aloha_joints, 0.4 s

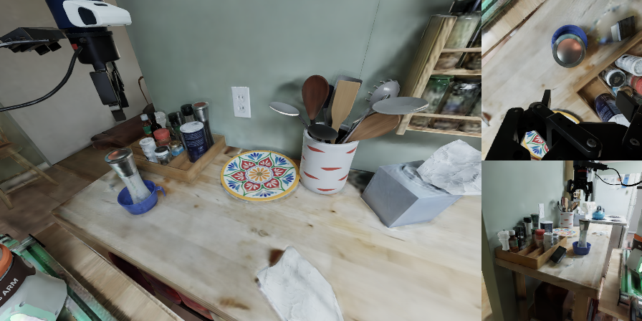R joints -9 -37 4 -148 4 110 31, 350 -21 288, -2 3 -100, 63 78 0, 88. Camera 104 -494 448, 68 43 -59, 48 -87 -8
[-0.155, -0.652, 0.064, -2.576, 0.068, 1.926, 0.540, 1.00]

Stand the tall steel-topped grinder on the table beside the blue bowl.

[-0.220, -0.865, 0.197, -2.781, 0.161, 1.950, 0.963, 1.00]
